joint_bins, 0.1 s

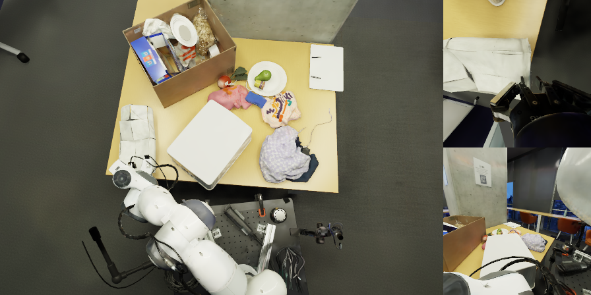R joints 38 55 6 -96 -20 165 -33, 509 507 79, 19 17 -97, -98 -2 -20, 36. Camera 276 76 1428, 25 -2 -97, -6 -100 0

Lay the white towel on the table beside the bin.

125 117 129 118 130 130 130 130
